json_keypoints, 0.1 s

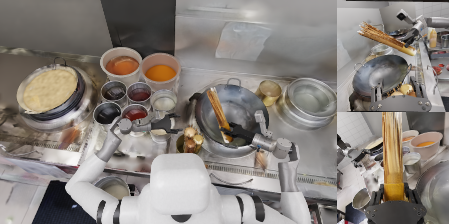R 382 -252 416, 56 80 -21, 73 -59 -33, 47. L 401 -30 427, 12 -99 -10, -98 -10 -18, 64. Camera -93 42 1293, 54 -2 -84, -3 -100 1
{"right": {"points": [314.5, -348.9, 440.8, 357.0, -232.6, 427.3, 406.0, -272.3, 405.1]}, "left": {"points": [387.4, 88.3, 438.7, 360.2, -34.5, 419.2, 442.8, -26.2, 434.0]}}

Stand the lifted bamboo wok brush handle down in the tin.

{"right": {"points": [314.6, -328.5, 438.7, 369.2, -222.7, 420.5, 386.5, -235.3, 413.3]}, "left": {"points": [390.4, 98.1, 435.5, 358.7, -25.3, 430.9, 444.0, -17.5, 433.3]}}
